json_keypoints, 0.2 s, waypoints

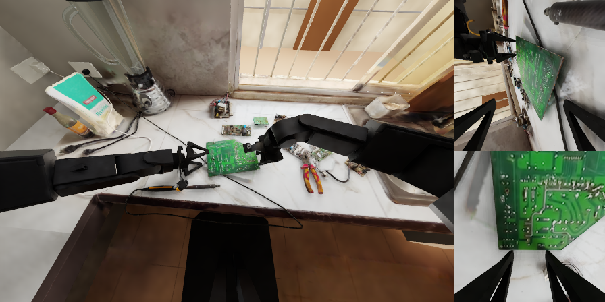R 456 -112 21, -2 20 -98, 99 17 1, 46. L 437 120 53, 30 -87 -40, -12 38 -92, 98. Base. Camera 218 24 492, 50 0 -87, 1 -100 0
{"right": {"points": [458.9, -136.5, 138.2, 423.5, -117.8, 20.4, 488.8, -106.5, 21.2]}, "left": {"points": [400.6, 224.1, 101.7, 429.9, 143.1, -0.8, 443.5, 97.5, 107.7]}, "base": [0.0, 0.0, 0.000]}

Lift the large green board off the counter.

{"right": {"points": [459.4, -126.7, 138.2, 423.9, -108.0, 20.3, 489.3, -96.7, 21.1]}, "left": {"points": [400.3, 223.2, 102.9, 429.6, 142.7, -0.3, 443.5, 96.4, 109.4]}}
